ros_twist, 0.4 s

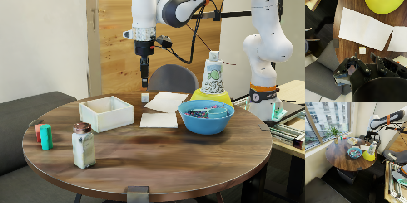R 583 -163 76, -1 0 -100, 65 76 -1, 55. Camera 1388 808 431, -62 -71 -32, -75 66 0

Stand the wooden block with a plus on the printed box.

twist: {linear: {x: 0.000, y: 0.001, z: -0.082}, angular: {x: 0.00, y: 0.00, z: 0.03}}
gripper: {position: 0.055}
